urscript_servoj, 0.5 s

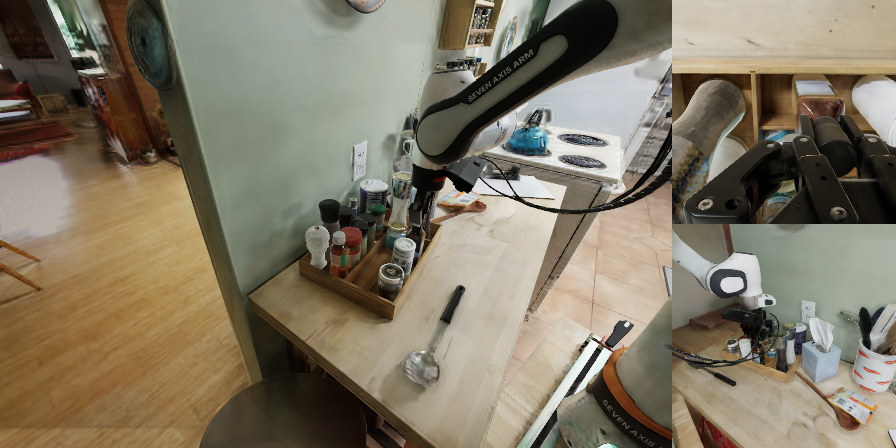R joints 1 -8 -5 -143 0 137 -26, 458 -28 127, 0 -1 -100, -36 93 -1, 27. Camera 105 481 533, 67 -48 -57, -58 -81 0
servoj([0.0189, -0.1325, -0.0788, -2.4937, 0.0015, 2.3848, -0.4491])
rq_move(178)

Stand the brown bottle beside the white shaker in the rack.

servoj([0.0195, -0.1414, -0.0783, -2.4866, 0.0006, 2.3680, -0.4470])
rq_move(113)
